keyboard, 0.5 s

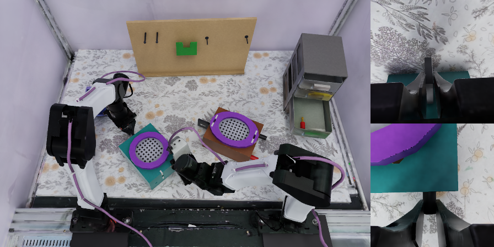R -31 934 348, -50 66 57, 76 1 65, 16. L -229 926 501, -4 100 5, 75 0 66, 10. Camera 972, -1 87 50, 100 2 0

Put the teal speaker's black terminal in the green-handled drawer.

R> d9 s9 e3 x3 L> x10
